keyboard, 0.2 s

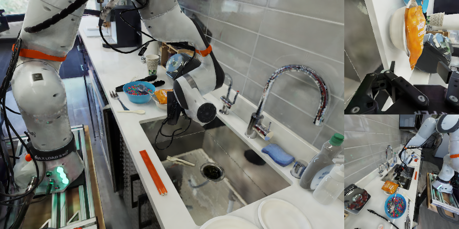R 84 511 885, -16 41 90, -5 -91 41, 80. Camera 609, 4 55 83, 100 -7 0

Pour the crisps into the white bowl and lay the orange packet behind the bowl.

> d8 f3 w11 i5 e1 j3
